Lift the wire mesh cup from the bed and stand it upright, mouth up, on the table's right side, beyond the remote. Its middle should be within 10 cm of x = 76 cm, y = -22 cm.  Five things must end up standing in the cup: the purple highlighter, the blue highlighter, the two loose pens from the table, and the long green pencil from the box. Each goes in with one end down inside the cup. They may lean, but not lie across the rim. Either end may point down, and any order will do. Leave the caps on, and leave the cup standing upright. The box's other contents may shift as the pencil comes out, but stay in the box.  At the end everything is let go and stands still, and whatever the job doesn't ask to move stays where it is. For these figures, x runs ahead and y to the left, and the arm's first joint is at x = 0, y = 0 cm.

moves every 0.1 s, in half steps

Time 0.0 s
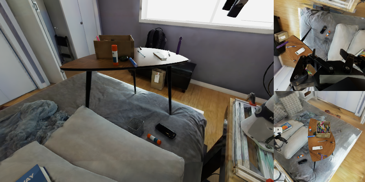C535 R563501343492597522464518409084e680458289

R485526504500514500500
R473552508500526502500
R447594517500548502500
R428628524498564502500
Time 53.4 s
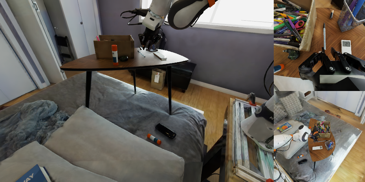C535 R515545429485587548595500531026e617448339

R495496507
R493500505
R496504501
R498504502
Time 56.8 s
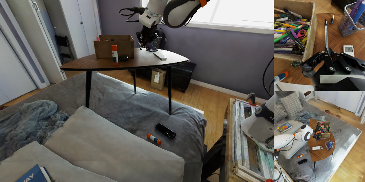C535 R511540436481586547597508525007e615449343

R545304567470556540493
R545316579465562548493
R539336580458570551493
R529352579452576556493
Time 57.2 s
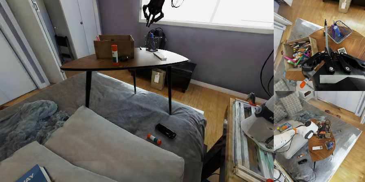C535 R518513450474587542593534488007e620447341

R520382570445582557493
R511408562439582556493
R502444555434582553493
R497466550430580553493
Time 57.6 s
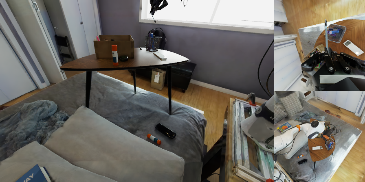C535 R523500461465588531564547440007e620449347

R493480546428580552493
R494484544428580552493
R494484540428580552493
R497480538430578553493
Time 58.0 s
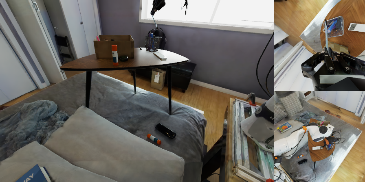C535 R524501470453586520518531407007e619453355

R497476534430578553493
R499474534430576553493
R498472530436570549493
R498472528441564546493
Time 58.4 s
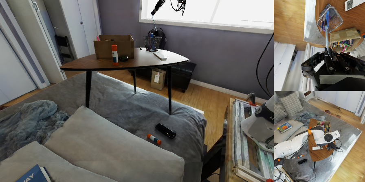C535 R526501477440579515473498404007e620456360

R495472521452554540493
R493470519461546535493
R491472509476528525493
R492474501488514516493
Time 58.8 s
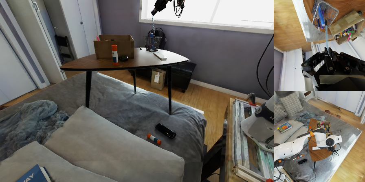C535 R526501481434573516454476415007e621457362

R493474493494504511493
R493476491497500510493
R493476491499500508493
R493476491499498508493
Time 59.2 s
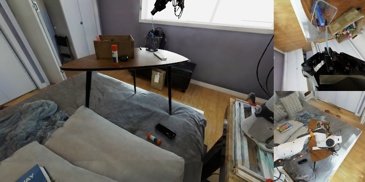C535 R525500481432572515452473416007e621457362

R497478492501498506493
R499482492
R499486492
R501492492
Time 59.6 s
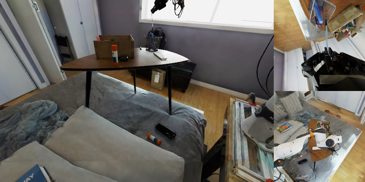C535 R525498481431570516453472417007e621457362

R501498492
R503504494
R503506494
R503508494
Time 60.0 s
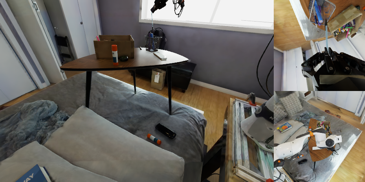C535 R525497481430570516454473416007e622456362

R503506494
R503504496
R503502496
hold
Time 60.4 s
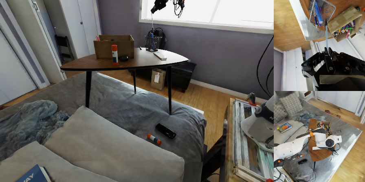C535 R525498480430570515454472416007e622456362

hold
hold
hold
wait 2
R497522493502500498493
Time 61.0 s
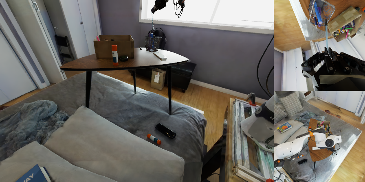C535 R525498480431570515454473416007e622456361

R494542485507498497493
R492572475511498494493
R489592466515498492493
R491602462517498492493
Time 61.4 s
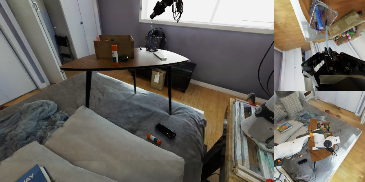C535 R524508477432571516455477414007e622455359

R494602461517498492493
R499584467513498494493
R501566476511500495493
R502544486508502497493
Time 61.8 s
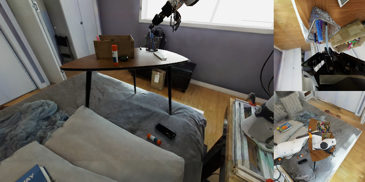C535 R523522472434572519456483412007e621454357

R501532492506502499493
R498516498
R498504502
R495494503504502501517
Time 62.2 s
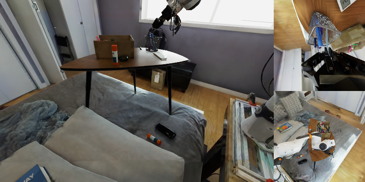C535 R524526471434573519456483412007e621454357

R495492505504502501517
R493490505504502501516
R493494503504502501506
R503470494504498499500
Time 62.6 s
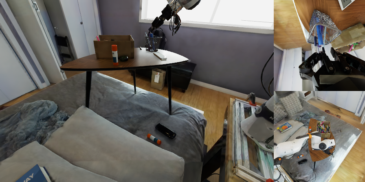C535 R523525471434572521455485412024e621453356

R512446486503494496500
R480442459514470486500
R445450434522446473500
R397482415532426460500
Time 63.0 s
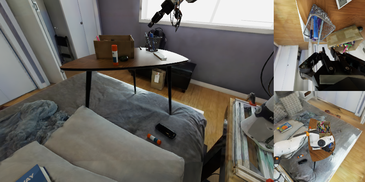C535 R519517464436575518468496405023e621452353

R361508411537414455500
R342530417541408453500
R335542428541406453500
R337548442541408453500
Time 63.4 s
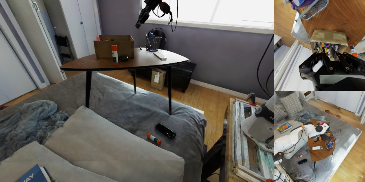C535 R496519445449585509516520403023e613455354

R339548453541410453500
R355544467537420457500
R368540479534428462500
R394534495527442469500
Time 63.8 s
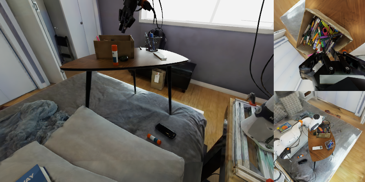C535 R475524432464593507560529425023e598466359

R414530506522454473500
R448524523515474482500
R475518535510488489500
R496516542505498493500
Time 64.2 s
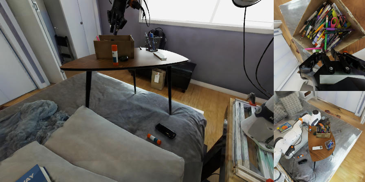C535 R465526429468594508573530439023e588477361

R508512542503502492500e472546512
R511510536503504492500
R510510528501504492500
R501506518
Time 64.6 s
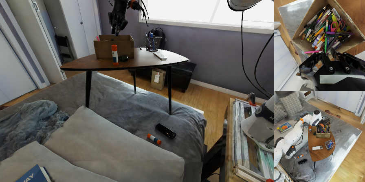C535 R466528432472596509574527438023e586480362

R498496516
R496484516
R498476512
R501478506
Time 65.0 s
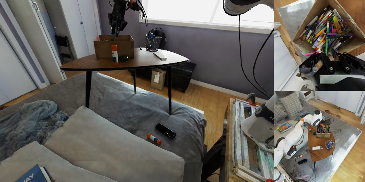C535 R466528434472596509573527438023e584483362

R502486502
hold
R502504498
R502506498
R502506498
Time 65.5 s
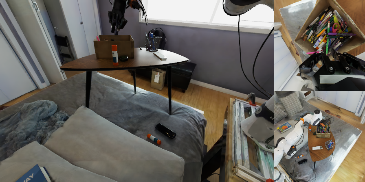C535 R466527434471595510573528438023e584483362

R502504498
R502502498
hold
hold
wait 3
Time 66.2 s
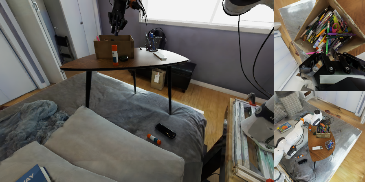C535 R466527434472595509573528438023e584483362

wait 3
R498518498
R494540497
R488558496504500501500
R486568498
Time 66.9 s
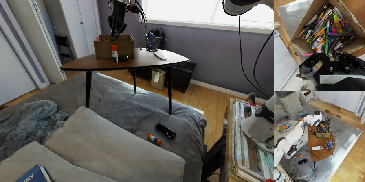C535 R465533433472596509574527438023e584483362

R488562500
R492550503
R493536505
R493526507
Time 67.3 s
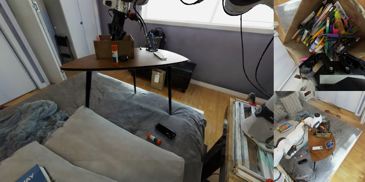C535 R464541433473596509574527439023e584483363

R491516507
R491510507
R491508507
R491508507
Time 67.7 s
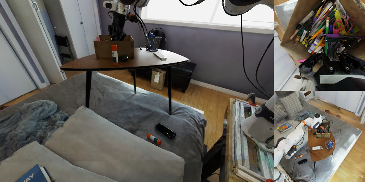C535 R464543433473596509574527439023e584483363

R491506507504502503477
R491506507504502503477
R491504507504502503480
R493504505502502502490
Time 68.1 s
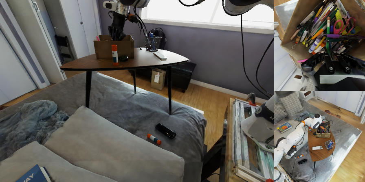C535 R464543433472596510574528439009e584483363

R493504505502502500491
R493504505502502500491
R493504505502502500491
R493504503
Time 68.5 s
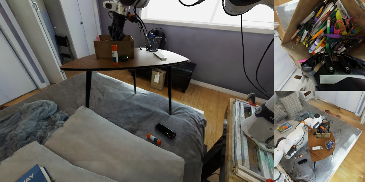C535 R464543433473596510574528439009e584483363

R495494505491502509491
R497482506479502517491
R494460499463502529491
R491438495452500540491
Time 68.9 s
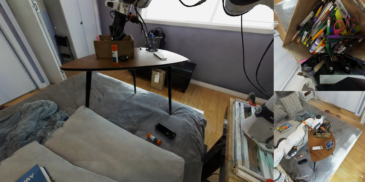C535 R464542434467594503571527435009e586483365

R473424474454498538491
R458416452461496535491
R447406432465494531491
R443398419465490529491
